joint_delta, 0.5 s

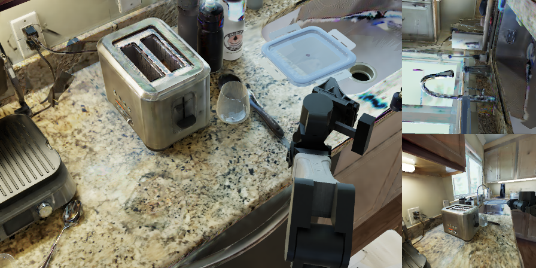R joints -46 89 51 37 28 86, 313 -378 195, 28 -96 -3, -8 0 -100, 1. Camera -186 355 1025, 51 -38 -77, -60 -80 0

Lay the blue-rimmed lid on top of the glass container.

R557324447375452506499
